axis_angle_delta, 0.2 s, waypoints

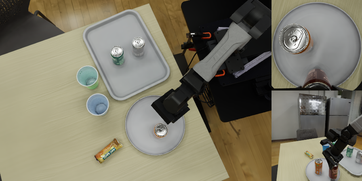R 302 176 104, 37 20 -91, 42 -91 -3, 54. Camera 490 322 1104, -6 -25 -97, -97 25 -1

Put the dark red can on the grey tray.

position: 2.1 -6.0 5.1; rotation: 0.20 -0.58 -0.79 11.4; gripper: 3.7
